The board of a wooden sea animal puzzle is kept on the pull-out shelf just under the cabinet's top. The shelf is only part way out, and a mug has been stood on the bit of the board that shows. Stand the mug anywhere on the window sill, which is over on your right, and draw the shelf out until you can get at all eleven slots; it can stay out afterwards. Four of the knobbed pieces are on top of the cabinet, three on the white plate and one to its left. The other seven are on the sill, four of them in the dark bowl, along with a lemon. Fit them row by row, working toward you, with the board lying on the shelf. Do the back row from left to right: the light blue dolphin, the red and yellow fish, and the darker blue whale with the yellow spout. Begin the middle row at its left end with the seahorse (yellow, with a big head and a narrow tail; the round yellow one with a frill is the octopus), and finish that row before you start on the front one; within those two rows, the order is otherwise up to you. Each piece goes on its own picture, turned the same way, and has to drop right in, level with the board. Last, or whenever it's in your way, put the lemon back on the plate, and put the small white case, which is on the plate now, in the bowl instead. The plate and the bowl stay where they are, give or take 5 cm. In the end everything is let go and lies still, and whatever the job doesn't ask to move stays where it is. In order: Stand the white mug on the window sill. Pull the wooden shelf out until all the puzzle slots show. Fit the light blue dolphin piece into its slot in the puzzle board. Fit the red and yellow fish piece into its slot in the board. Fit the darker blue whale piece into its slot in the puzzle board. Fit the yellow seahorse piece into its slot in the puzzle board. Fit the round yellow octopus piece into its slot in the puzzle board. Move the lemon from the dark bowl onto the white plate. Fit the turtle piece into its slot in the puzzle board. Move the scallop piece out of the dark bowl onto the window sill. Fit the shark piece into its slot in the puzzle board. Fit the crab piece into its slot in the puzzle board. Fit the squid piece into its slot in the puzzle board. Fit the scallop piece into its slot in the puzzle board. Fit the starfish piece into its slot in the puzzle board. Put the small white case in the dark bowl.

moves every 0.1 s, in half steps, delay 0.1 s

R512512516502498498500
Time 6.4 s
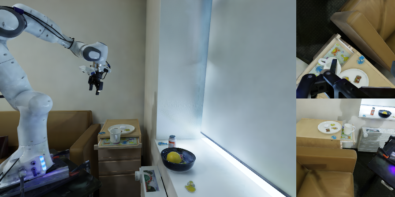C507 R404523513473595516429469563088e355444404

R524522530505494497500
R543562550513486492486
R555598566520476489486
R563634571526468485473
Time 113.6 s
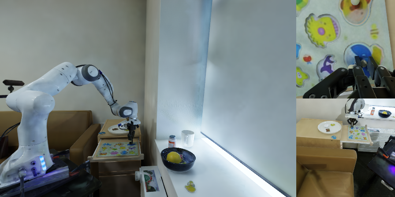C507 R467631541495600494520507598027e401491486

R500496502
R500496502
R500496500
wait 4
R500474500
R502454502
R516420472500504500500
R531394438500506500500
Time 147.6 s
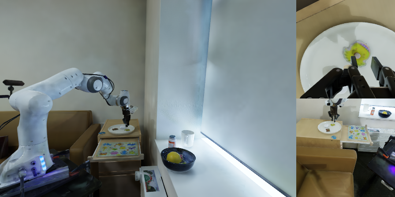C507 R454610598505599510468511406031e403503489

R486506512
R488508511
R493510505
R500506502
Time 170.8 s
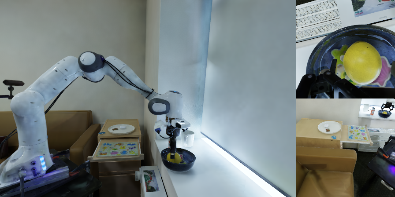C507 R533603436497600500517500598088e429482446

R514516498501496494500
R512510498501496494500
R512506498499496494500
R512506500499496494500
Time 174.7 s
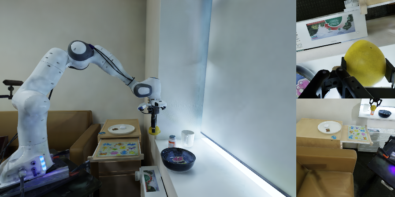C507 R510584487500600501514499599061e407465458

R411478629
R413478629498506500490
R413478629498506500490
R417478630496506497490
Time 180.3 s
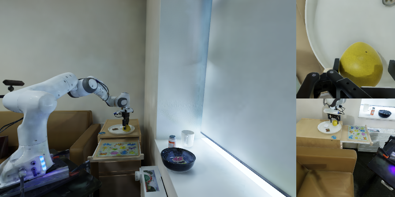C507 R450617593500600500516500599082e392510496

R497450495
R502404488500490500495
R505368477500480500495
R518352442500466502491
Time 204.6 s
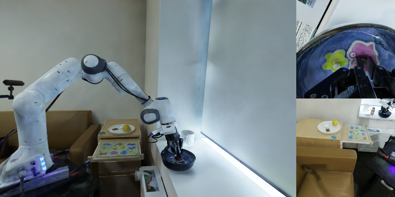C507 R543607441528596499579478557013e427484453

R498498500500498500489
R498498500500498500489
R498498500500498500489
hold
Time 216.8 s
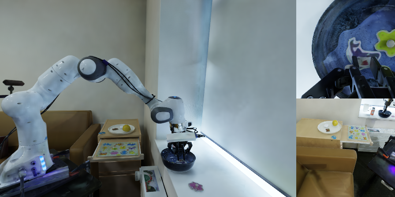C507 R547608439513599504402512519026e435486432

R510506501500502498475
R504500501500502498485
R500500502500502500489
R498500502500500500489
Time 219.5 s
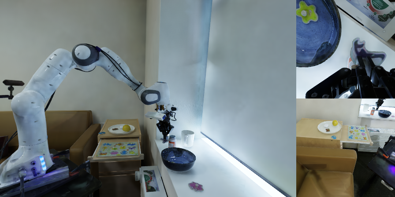C507 R527591470508600501443504582011e419470448

R366542594501604510490
R370544595501604508490
R373544598499602508490
R378548596497602508490
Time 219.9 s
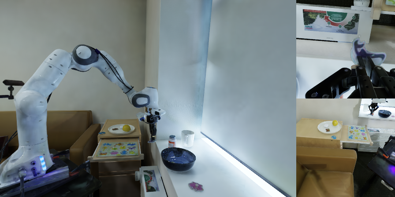C507 R508599488503600500492501600011e411469458

R382554595495598507490
R388562596493594505490
R392568594493588505490
R396570593492582503490
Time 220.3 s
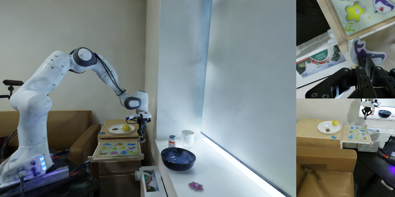C507 R487609508498600498546502589011e403472470

R410570580492570503490
R424566570492558503490
R453562546494542501490
R478558525496530501490
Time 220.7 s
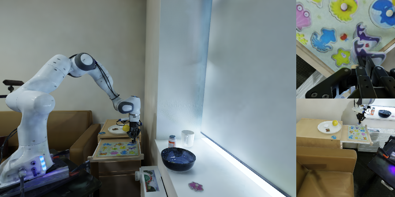C507 R472620522496600496571505570011e398477479

R497546508498518502490
R506534499498512502490
R506522499500506502490
R506514501
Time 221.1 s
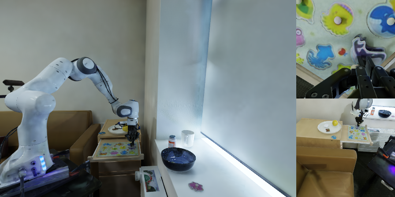C507 R471626522496600495576506565011e398482482

R504508503
R502506502
R500504502
R500504500
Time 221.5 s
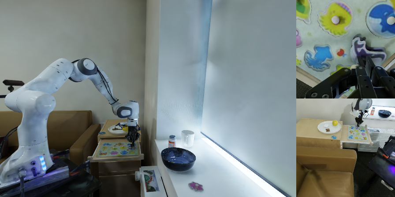C507 R472627522497600495576506565011e398483483

hold
hold
hold
hold
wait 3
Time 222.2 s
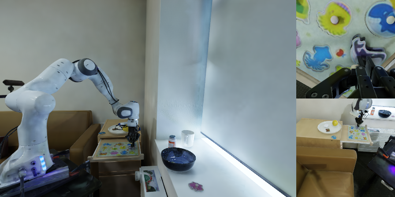C507 R472628522496600496577506564011e399483483

hold
R496500499
R496500499
hold
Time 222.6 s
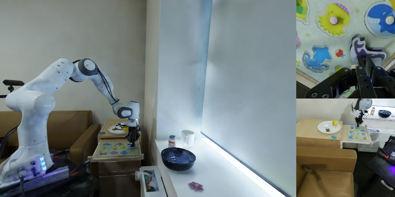C507 R472628523496600496577506564011e399483482

hold
hold
hold
hold
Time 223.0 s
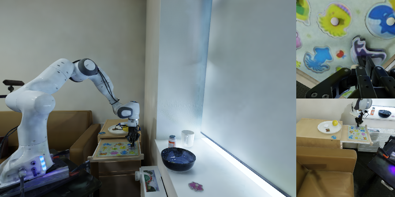C507 R472628523495600496577506564011e399483482

R500500500
R499502504498498500490
R499502504
R500504502
R500504500
R500504500
R500504500
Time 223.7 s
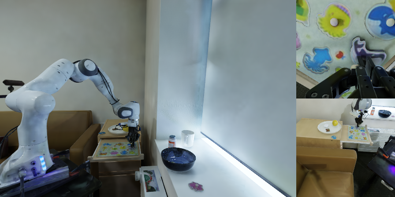C507 R472628523494600496576507564011e399484483

hold
R500504500
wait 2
R498502502
R498502502
hold
R500502502
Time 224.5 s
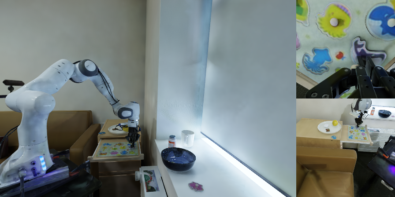C507 R471629523494600495576507565011e399485483

R500502500
hold
R500504500
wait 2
R502504500
R502504500
R502506500
R502506500
R502508500
R502510500
R502510500
R502510500
R502510500
R502510500
R502510500
R502510500
R502510500
R502510500
R502506500
R502502500
R502496500
R502490500
R502486500
R502480500
R500482500
R500484500500502500490
R500486498
R500486498
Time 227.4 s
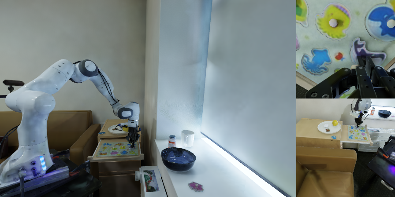C507 R471629523495600495576507564011e399485483

R500486498
R500486498
R500486498
R498486498
R499488496
R497488495
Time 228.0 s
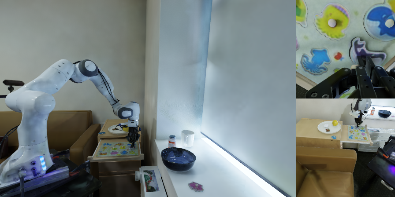C507 R472629524495600496577506564011e399485483

R495490495
R493492495
R491496495
R491498493
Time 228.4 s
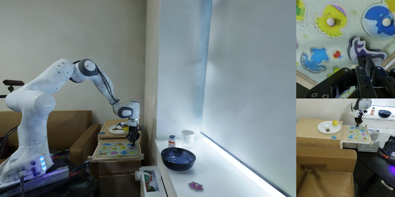C507 R472628524495600496577506564011e399484483

R493500495
R497500495
hold
hold
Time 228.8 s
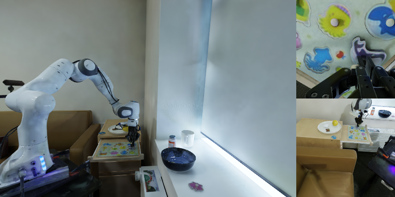C507 R471628523495600495577507564011e399484483

hold
hold
R500500502502500502490
R500500502503498505490
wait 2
R504502503
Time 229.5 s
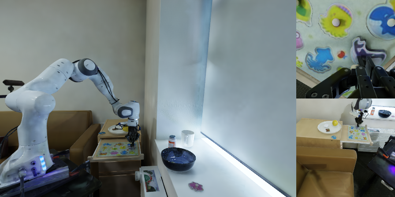C507 R471627523494600495577508564011e399483483

R503504505
R501506504
R501506506
R501506508
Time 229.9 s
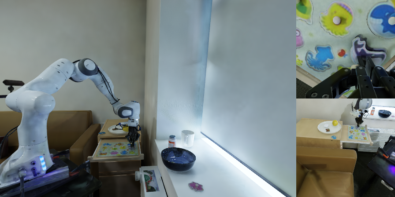C507 R471628522493600495576508564011e400483482

R501506510
R501506510
R501506510
R503508508
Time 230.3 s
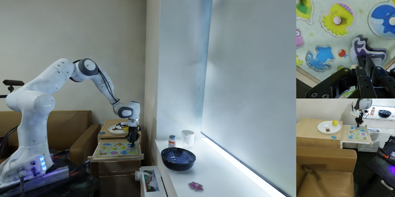C507 R471628522493600496576508565011e400483482

R503508508
R503508508
R503508508
R503508508
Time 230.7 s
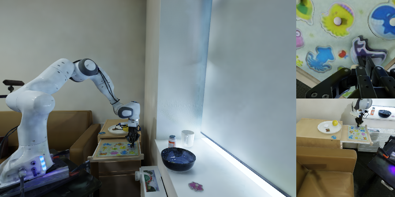C507 R471628522493600496576508565011e400483482

R505508507
R505510505
R506510503
R504510501
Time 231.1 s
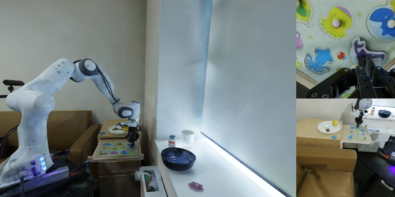C507 R471628523492600497576508565011e400484482

R504510501
R504508501
R504504501
R502502500
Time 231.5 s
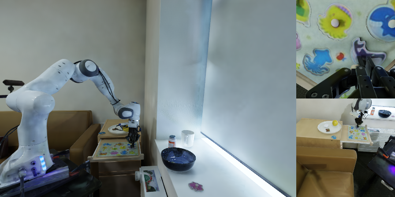C507 R471629523492600497576508565011e401485482

R502502500
R502504500
R500504500
R500504500
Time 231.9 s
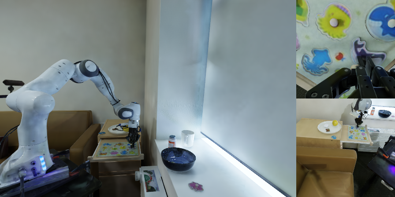C507 R471630523493600497576508565011e401485483

R500504500
hold
hold
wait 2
R500502500500500500516
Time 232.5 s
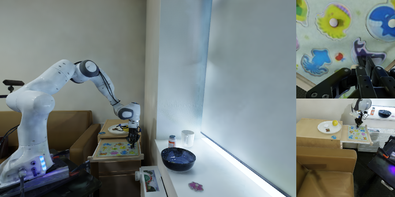C507 R471630523493600497576508565011e401485483

R498502500500500500516
R498502500500500500516
R500500500500500500508
hold
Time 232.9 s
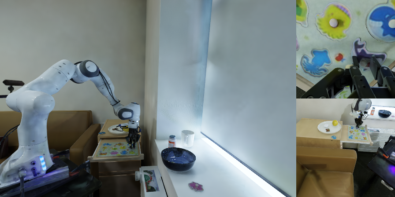C507 R471631523493600497576508565027e401485483

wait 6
R500476500
R502454500
R482430530504468501500
R458412559504436501500
R432412583504406501500
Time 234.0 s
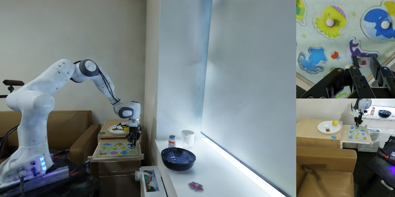C507 R472627526494600498571505570027e400484482

R414418597504390503500
R412432595504382503500
R419442586504378501500
R429450579504376499500
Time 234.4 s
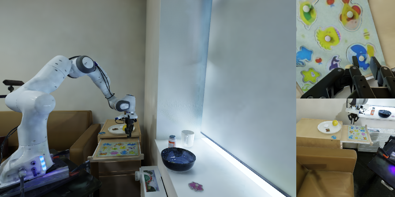C507 R460615545496600501516500599027e395478481

R435454574502376498500
R440456572502376498504
R441456573500376498500
R446458571501376496500
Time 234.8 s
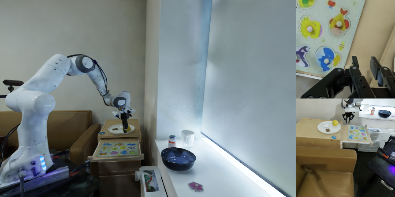C507 R450609559497600503454496589031e394476480

R446460571501376496500
R445462573499376494500
R445464573499376494500
R447468579499376492500
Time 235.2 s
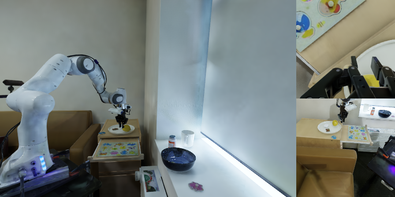C507 R443604570498600504414496550031e394476480

R446476583499376492500
R447486590497376492500
R446494596497376490500
R443512603497376490500
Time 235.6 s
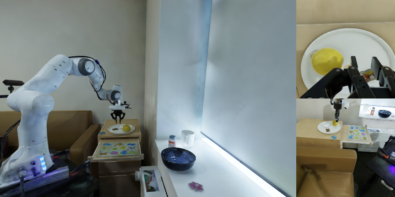C507 R433598583499600505401499488031e393478482

R440530611497378490500
R448554602497392490500
R457574593497406490500
R477580565495434491500
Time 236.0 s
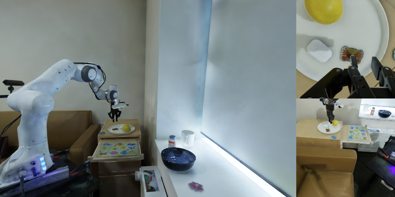C507 R422601599499600507429504430031e393489488

R490576543495458491500
R501554524495478493500
R502530514497488494500
R501510510497494495500
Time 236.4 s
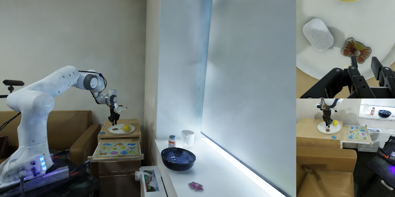C507 R421611604499600506441505420031e394498493

R499502506497496495500
R497502504497496495500
R496504501495496495500
R494506501497496495500
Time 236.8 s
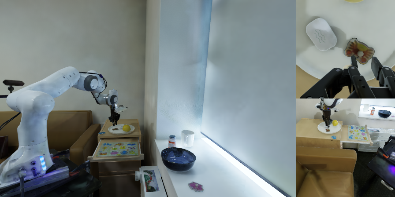C507 R421610605500600506442505419031e394500493

R496506501
R498504502
hold
R504500499
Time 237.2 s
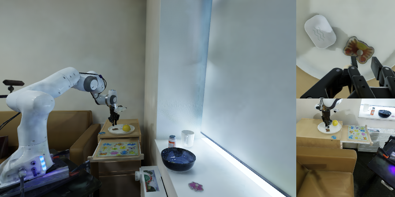C507 R420611605501600505444505418031e393501494

R502498498
hold
hold
hold
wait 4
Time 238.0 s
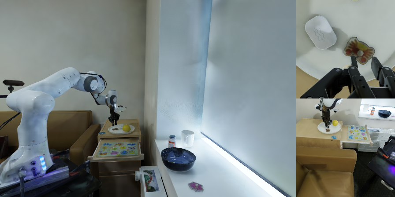C507 R421611605501600505443505418031e393501494

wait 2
R502506498
R504512499500500502500
R504524499
R502534500
R501538504
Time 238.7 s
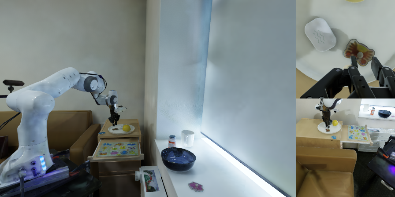C507 R421612604501600504443504418031e393501494

R501536508
R502532512
R502526514
R504522517
